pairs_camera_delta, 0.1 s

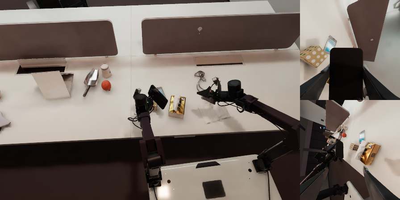R 291 -25 1087, -84 -6 53, 50 27 82, 88. L 26 -31 1157, 38 -51 77, 33 -71 -63, 77. Camera 1149, 0 -53 -85

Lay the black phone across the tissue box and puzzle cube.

R: position x=-26 y=-4 z=-3 rotation rx=-4.8 ry=-5.4 rz=-1.3 | L: position x=+16 y=-17 z=-24 rotation rx=+5.8 ry=+4.7 rz=-5.4 grip=-41
